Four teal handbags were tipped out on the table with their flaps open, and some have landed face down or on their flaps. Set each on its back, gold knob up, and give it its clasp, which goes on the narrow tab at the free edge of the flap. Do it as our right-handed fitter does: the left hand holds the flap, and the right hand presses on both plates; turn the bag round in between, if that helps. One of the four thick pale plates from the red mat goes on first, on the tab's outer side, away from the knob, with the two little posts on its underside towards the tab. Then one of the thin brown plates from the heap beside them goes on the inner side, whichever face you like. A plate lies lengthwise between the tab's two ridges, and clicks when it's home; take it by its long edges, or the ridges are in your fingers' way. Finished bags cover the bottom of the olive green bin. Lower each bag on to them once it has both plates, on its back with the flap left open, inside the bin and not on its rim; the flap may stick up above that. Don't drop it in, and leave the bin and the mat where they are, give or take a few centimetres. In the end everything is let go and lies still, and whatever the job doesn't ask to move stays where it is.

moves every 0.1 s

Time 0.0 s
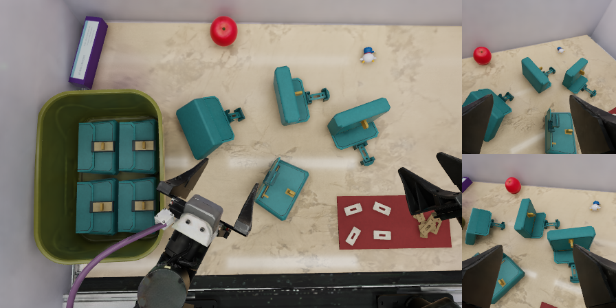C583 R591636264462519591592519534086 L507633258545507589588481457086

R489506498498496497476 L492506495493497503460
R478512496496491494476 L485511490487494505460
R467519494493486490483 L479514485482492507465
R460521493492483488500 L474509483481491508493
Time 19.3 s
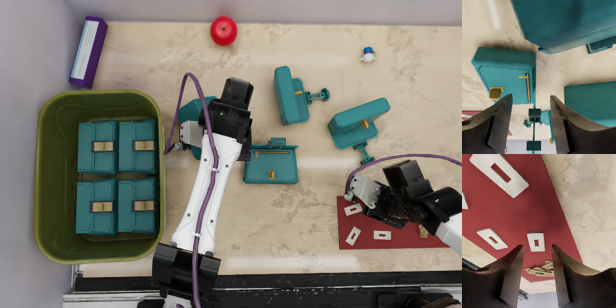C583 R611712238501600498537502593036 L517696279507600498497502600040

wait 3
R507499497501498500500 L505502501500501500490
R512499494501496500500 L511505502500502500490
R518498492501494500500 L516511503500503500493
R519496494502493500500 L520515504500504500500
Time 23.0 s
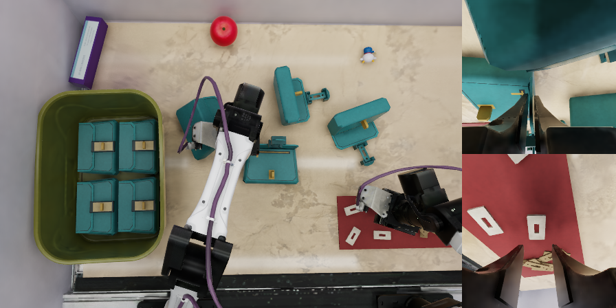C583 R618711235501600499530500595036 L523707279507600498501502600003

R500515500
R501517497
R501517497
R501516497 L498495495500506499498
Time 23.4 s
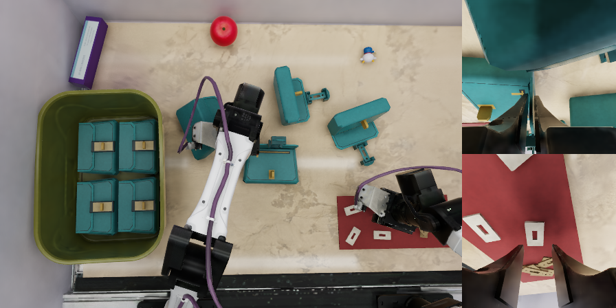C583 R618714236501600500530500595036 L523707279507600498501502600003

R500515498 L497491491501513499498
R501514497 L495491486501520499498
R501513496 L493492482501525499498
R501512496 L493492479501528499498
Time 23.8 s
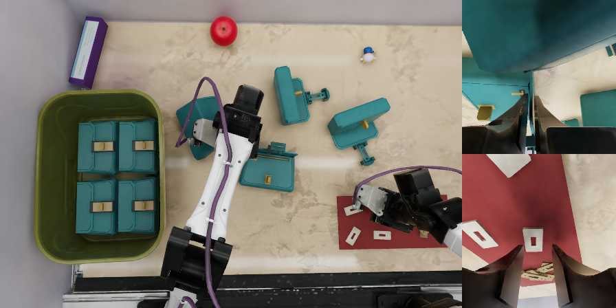C583 R618716236501600500530499595036 L523707277507600498516501599003

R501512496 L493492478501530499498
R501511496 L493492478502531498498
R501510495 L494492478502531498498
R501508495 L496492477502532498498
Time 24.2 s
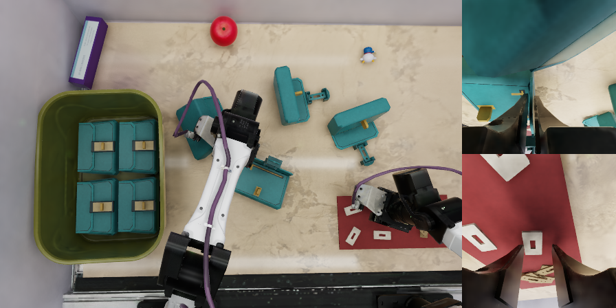C583 R618717236501600501530499595036 L521707271507600496541501591003

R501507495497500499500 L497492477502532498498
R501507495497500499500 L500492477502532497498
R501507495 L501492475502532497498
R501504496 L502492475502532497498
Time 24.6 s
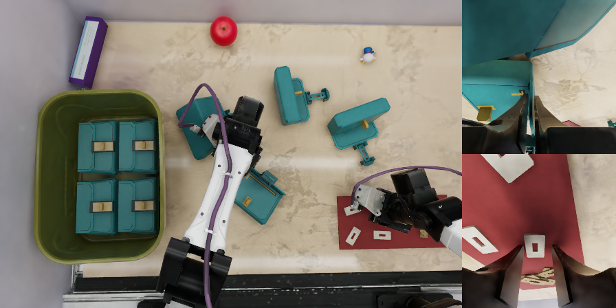C583 R618718235501600499530501595036 L521707265507600495564499577003

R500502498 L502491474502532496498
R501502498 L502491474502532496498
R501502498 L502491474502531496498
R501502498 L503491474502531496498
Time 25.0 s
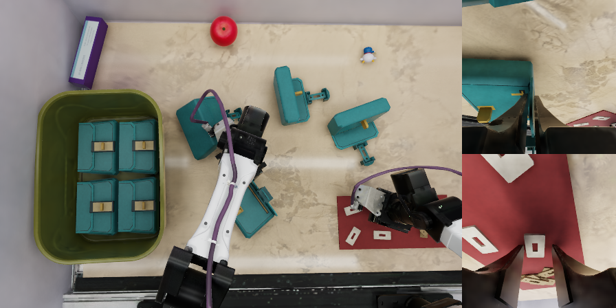C583 R618718235501600499530501595036 L522707257507600493583498556003

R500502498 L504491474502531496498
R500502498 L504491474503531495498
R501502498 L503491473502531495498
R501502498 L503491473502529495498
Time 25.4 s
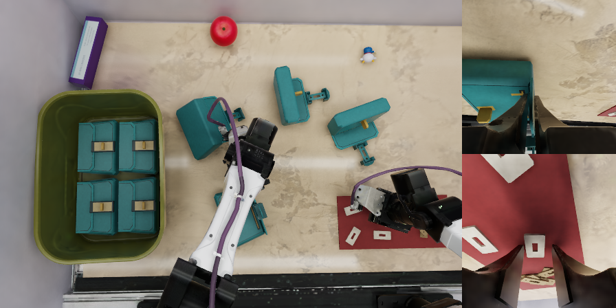C583 R618718235501600499530501595036 L522706251507599493594496534003

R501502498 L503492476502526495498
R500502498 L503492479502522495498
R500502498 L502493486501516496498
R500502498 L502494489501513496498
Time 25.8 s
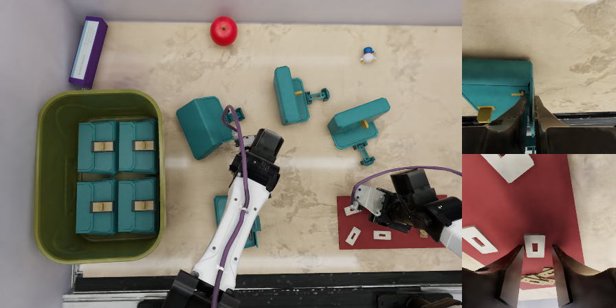C583 R618718235502600499530501596036 L523706244507599492599494512003

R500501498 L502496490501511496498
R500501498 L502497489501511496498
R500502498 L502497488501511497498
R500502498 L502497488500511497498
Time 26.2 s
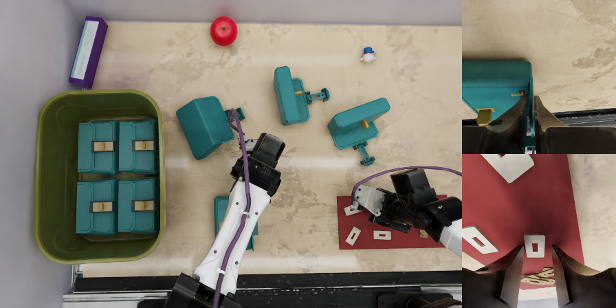C583 R618718235502600499530501596036 L523707242507599492600493504003

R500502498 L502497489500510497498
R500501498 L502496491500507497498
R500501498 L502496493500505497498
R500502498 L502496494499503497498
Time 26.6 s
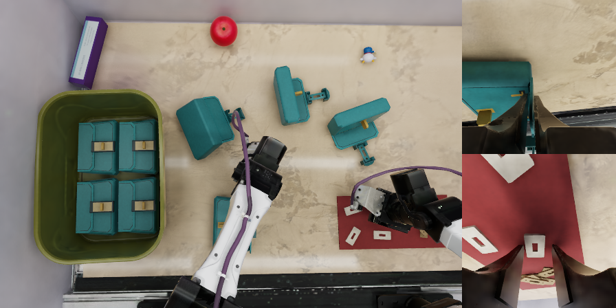C583 R618718235502600499530501596036 L523707241508599492600492499003

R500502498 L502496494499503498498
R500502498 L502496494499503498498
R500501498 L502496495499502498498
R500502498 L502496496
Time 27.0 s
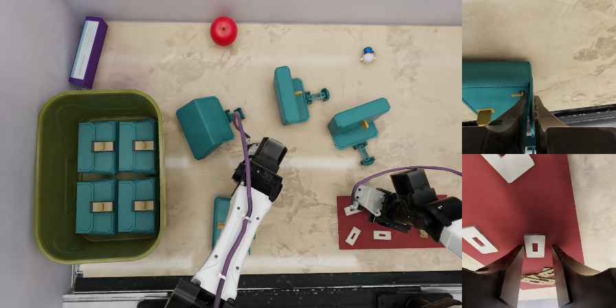C583 R618718235502600499530501596036 L523707240508599492600491496003

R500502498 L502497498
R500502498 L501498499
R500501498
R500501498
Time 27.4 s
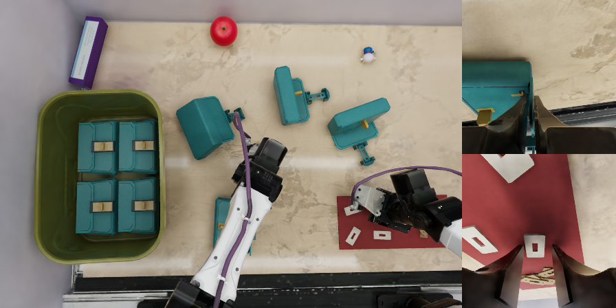C583 R618718235502600499530501596036 L524706240509599491599490496003

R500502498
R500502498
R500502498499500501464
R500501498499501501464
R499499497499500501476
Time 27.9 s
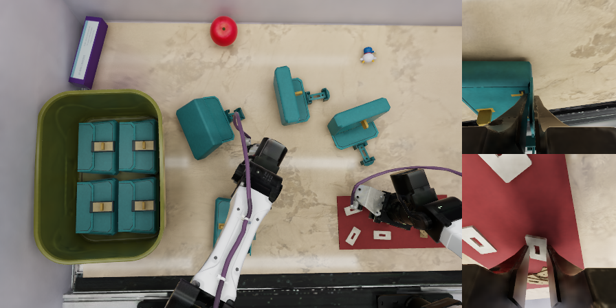C583 R618718236502600500530500596022 L524706240510599491599490496003

R499499497498500501479
R499499497498500501479
R499499497498500501479
R499499497
R499499497
R499492497
R499485498
R495473498501501503490
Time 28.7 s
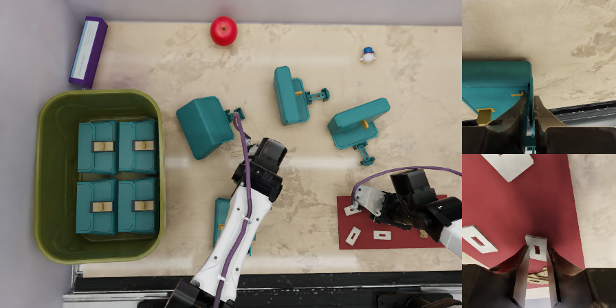C583 R618718235502600499530500596022 L524706239509599491599490496003

R492461498502501504490
R477455505512502510490
R464453508519503516490
R467465507516503514490
